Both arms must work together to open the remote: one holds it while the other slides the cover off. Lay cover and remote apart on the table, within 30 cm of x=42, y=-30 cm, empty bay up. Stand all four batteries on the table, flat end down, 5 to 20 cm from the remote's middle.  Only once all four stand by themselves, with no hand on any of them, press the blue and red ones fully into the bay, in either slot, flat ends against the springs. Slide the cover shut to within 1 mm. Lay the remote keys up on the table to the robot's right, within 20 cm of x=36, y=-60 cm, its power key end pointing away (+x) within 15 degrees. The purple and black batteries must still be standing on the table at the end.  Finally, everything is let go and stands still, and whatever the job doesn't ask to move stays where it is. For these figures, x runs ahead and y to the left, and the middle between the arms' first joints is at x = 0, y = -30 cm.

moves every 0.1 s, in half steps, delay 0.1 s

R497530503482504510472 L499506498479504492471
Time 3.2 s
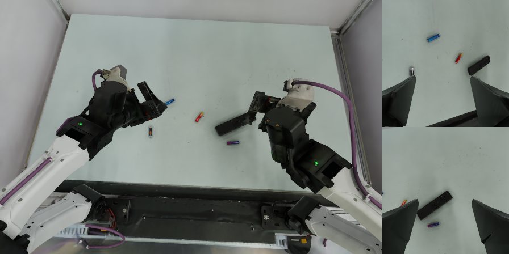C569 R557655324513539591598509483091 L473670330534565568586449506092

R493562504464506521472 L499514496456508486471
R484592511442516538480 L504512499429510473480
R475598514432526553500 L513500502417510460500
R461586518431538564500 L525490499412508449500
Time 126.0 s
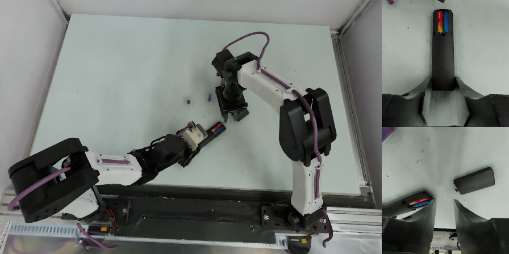C569 R540701334500600500600500503029 L507703311565555552562501421038

R542464529509616510500
R538466528509612510500
R535466525509608510500
R530468523509596510500
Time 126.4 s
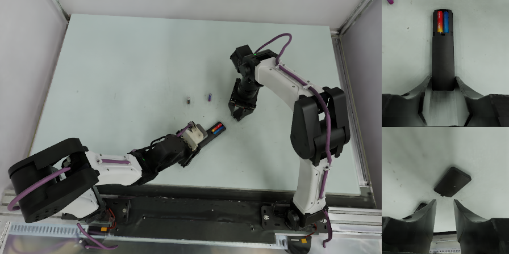C569 R546701338500600502589501454029 L507703311565555552562501421038

R525470522511586509500
R521478515509570508500
R519484507506558507500
R513482502504540505500
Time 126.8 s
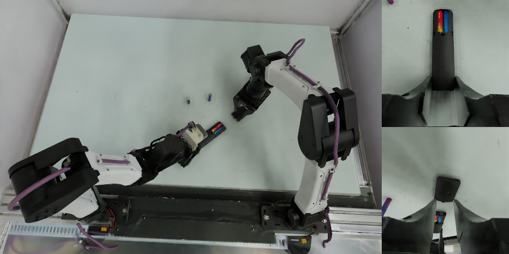C569 R548702340499600503569503428029 L507703311565555552562501421038

R511476501506528505500
R509470502506518505500
R508470500506514505500
R510468499506512505500
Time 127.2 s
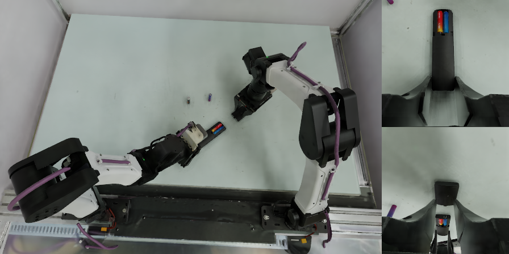C569 R548703341499600504563503423029 L507703311565555552562501421038

R510468497505510503500
R510470499505508503500
R504480501502504501500
R503494495
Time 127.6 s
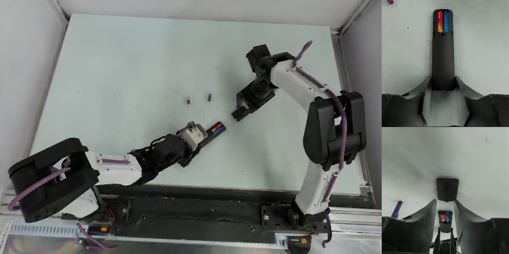C569 R549698342497600508560508420029 L507703311565555552562501421038

R502506491
R502508491
R502508491
R502508493
